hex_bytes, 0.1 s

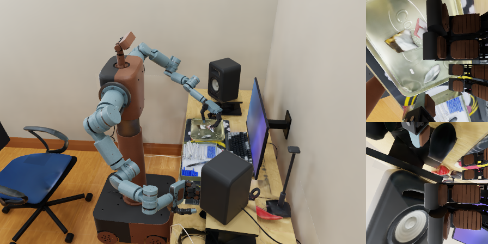R 74 1197 1053, 85 4 -53, -53 6 -85, 78, tips -75 -63 115, -94 -152 119, -71 -166 115, -14 -82 63, 5 -92 53. L 162 1180 1705, -47 86 -22, 88 43 -21, 40, tips -73 76 106, -77 126 112, -53 137 111, -12 82 60, 8 92 54. Camera 1272, 0 56 83, 100 0 0

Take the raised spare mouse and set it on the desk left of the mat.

80481180A7F37F7808772800800800800800800800800800800800800800800800800800800800800800B5E800800800800800800800800800800800800800800800
